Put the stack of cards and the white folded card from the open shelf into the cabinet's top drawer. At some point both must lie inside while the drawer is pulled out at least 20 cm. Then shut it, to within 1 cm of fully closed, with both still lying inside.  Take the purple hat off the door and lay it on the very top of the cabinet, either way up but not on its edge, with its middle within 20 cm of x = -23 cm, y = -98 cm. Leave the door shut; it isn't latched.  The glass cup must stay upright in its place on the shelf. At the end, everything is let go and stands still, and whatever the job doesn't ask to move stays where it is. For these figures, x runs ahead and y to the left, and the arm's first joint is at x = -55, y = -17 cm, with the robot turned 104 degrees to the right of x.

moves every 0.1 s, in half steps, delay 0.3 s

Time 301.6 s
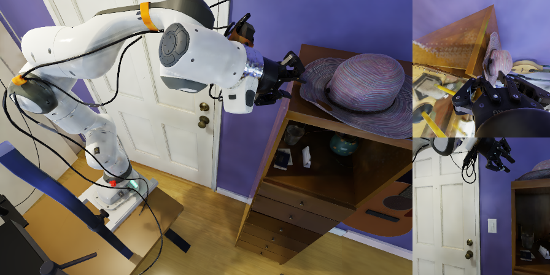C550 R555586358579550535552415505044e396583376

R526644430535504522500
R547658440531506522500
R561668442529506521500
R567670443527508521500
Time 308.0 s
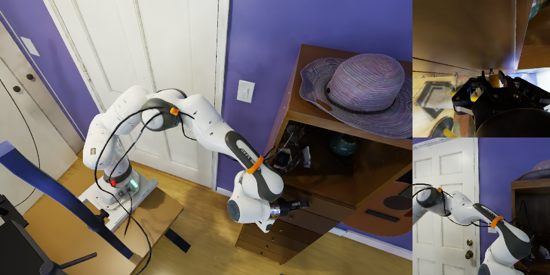C550 R600713341587543523547414483044e467621387

hold
R498500502502500500460
R498500502502500500460
R498500502502498500460
R498500502502498500469
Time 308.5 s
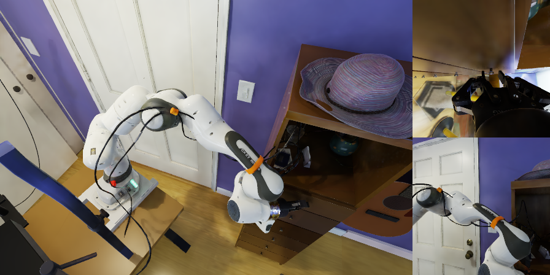C550 R600713340587543523547414482040e467621387

R498498502502498500478
R498498502502498500485
R498498502502498500485
R498498502502498500485
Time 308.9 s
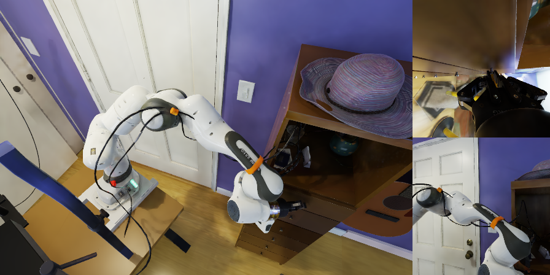C550 R600713340587543523547414482015e467621387

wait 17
R495498493
R492498483
R480498456
R471498429
R459498396
R450498375
R447498364
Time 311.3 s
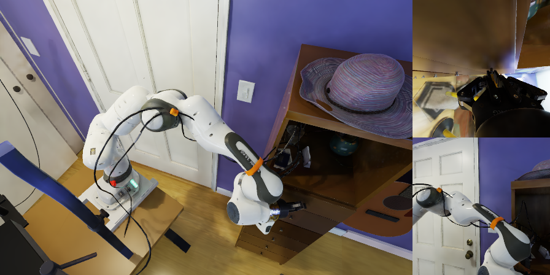C550 R600713339587542524547413482015e467622386

R446498362
R447498366
R449498369
R453498379
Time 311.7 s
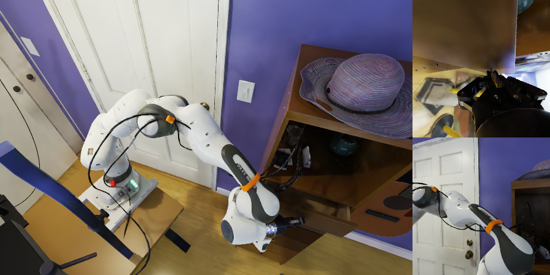C550 R592713320588542523546413482015e467623378

R456498387
R462498402
R467498415
R476498438
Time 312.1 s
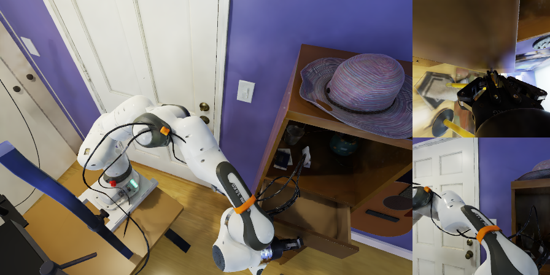C550 R586713302588542523546413482015e467625369

R482498454
R488498471
R492498481
R494498487
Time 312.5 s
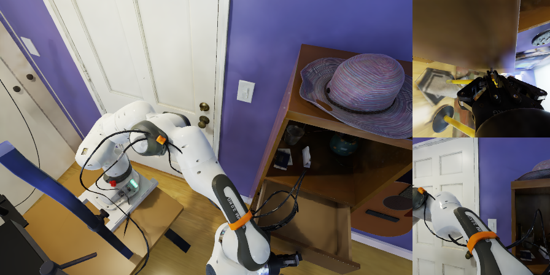C550 R582713293588541523546413482015e466627364

R495498489
R495498489
R495498489
R495498489
R495498489
R495498489
R495498489
R495498489
R495498489
R495498489
R495498489500498502519
R495498489500498502519
R495498489500498502518
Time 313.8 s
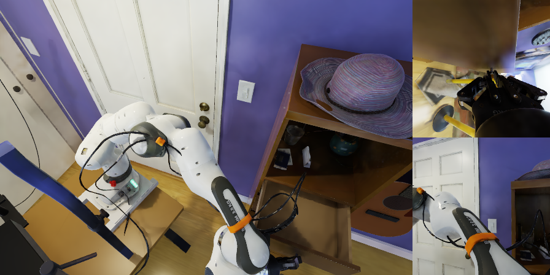C550 R581713292588541523546413482015e466627363

R499500490500500502510
R504502498
R509502505
R509502507
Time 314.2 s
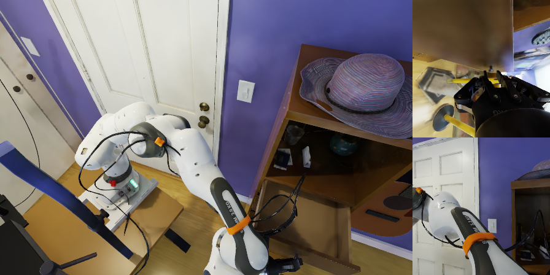C550 R580712290588542523546413482034e466627362

R509504505
R506506503
R504506501
R502506498
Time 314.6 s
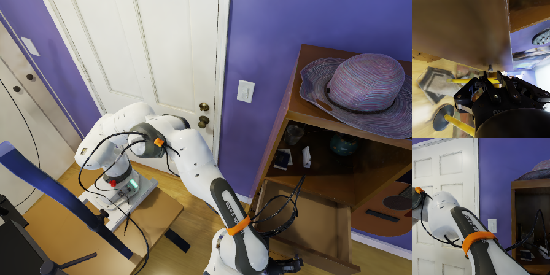C550 R580712290588542524546413482034e466627362

R501504496
R501504496
R501502496
R494498497
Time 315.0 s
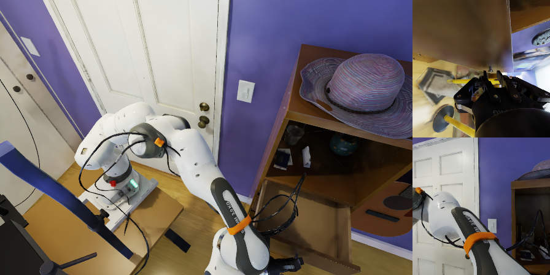C550 R581712291588542524546413482034e466627362

R488496498496504502500
R469488498496508502500
R452478500494510503500
R436456508493514505500
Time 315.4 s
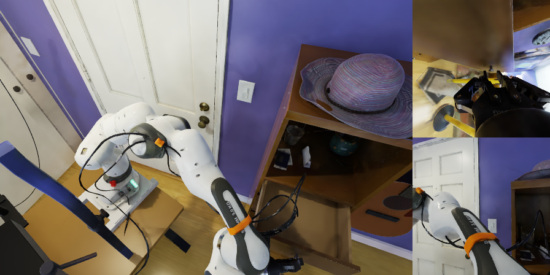C550 R581713290588543523547414482034e466627363

R425434515489518507500
R426394533490524515500
R428364549491528521500
R441356578513528527500
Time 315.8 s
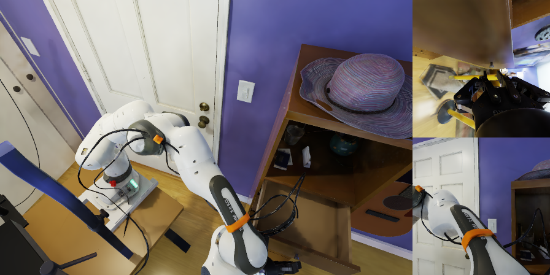C550 R576711287587546515549415481034e463622366

R452364599533526526500
R464394615560522527500
R470420619578520527500
R477440622586516530500
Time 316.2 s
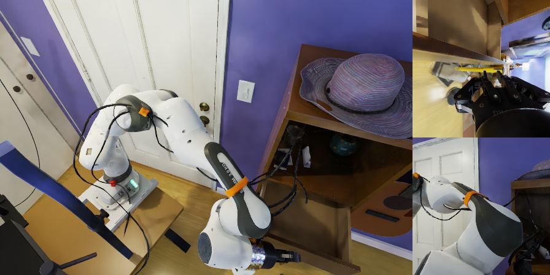C550 R572691294581558504557422474034e455608375

R484450629593510531500
R491460636589500535500
R499464639585490538500
R506480644576474543500
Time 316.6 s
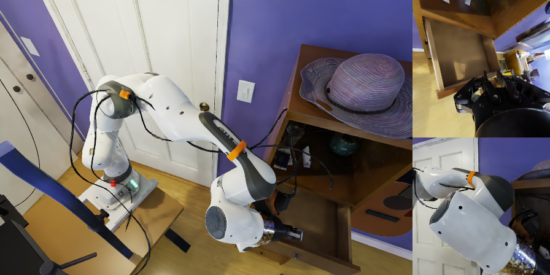C550 R573680309575564517562443446034e448600379

R512496644570462546500
R518516643562450549500
R524530640557442551500
R523536620548444546500
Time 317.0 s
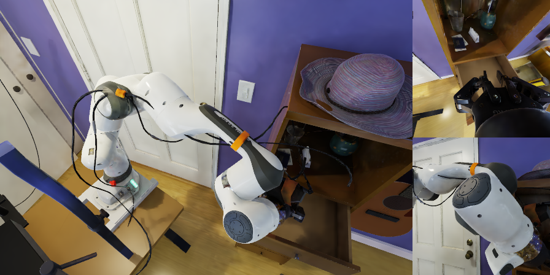C550 R574673334558562553575485435034e450603376

R521536602541448541500
R515526571530460531500
R510512549523470521500
R501500526516480512500
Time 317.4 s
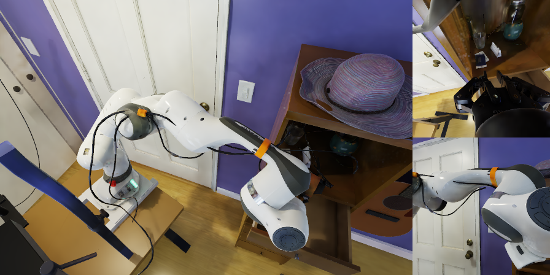C550 R577675353531555578587515454034e460615369

R496490515511488507500
R493486507508492503500
R491482507508492501500
R489484509510494501500
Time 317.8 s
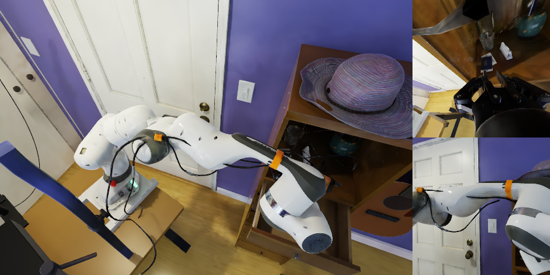C550 R580680360515550585590529467034e467631361

R487488512510494501500
R491494507508496501500
R495496505
R498498502
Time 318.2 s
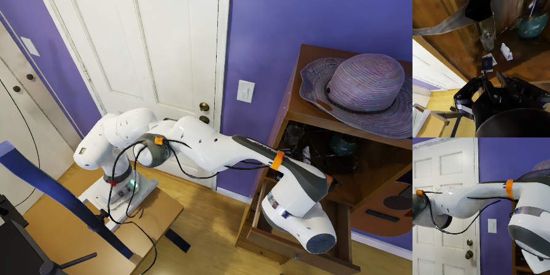C550 R579678360514549586591529469034e468633360

hold
hold
hold
hold
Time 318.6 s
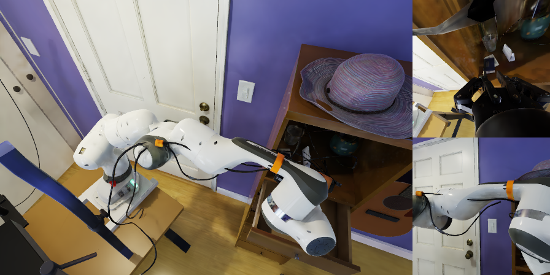C550 R579678361512547588591530471034e468634359

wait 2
R503504510500498500466
R506506519502496500466
R520516546506492497469
R528526567509488495479
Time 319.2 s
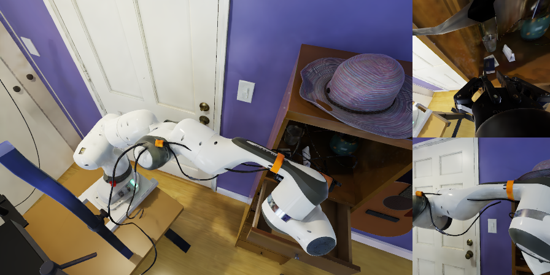C550 R579678361512547588591530471030e468635359

R539536584511484495488
R543542589511480493500
R539542586509482493500
R530540577507484493500
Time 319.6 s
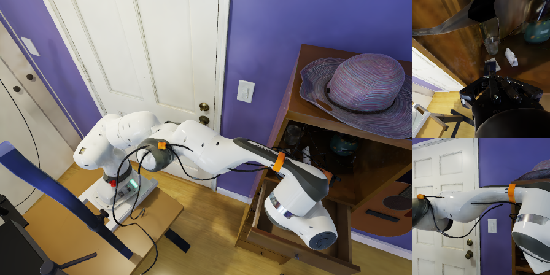C550 R582679370508542590593530477000e470641359

R519534568503488496500
R510524561500492496500
R507516558
R505512558
